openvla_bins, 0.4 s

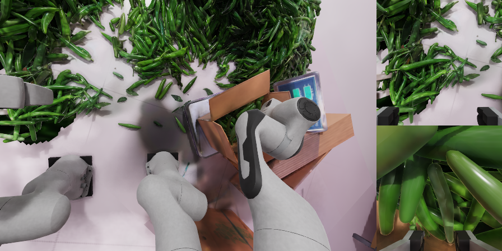R 285 8 661, -9 18 98, 49 -85 21, 30. L -456 -81 400, -27 -10 96, 96 3 27, 78. Camera 826, 27 11 -96

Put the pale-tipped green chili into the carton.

130 126 106 128 128 128 106 128 128 128 128 128 128 255
